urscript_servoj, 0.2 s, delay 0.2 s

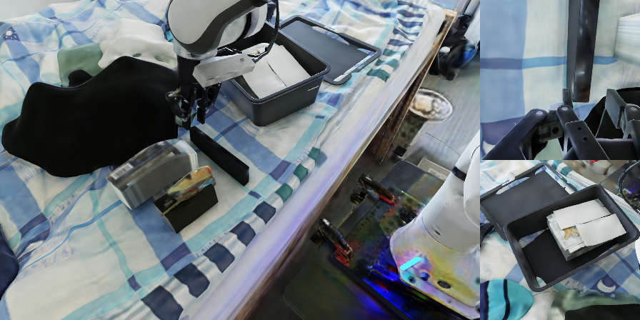R joints 10 8 7 -119 15 129 7, 545 209 72, -2 23 -97, 0 97 23, 40. Camera 76 495 563, 48 -43 -76, -70 -71 -3
servoj([0.1822, 0.1434, 0.1142, -2.0713, 0.2571, 2.2516, 0.1157])
rq_move(138)

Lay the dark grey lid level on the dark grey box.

servoj([0.1078, -0.0230, 0.0265, -2.0633, 0.2150, 2.0938, 0.0143])
rq_move(140)
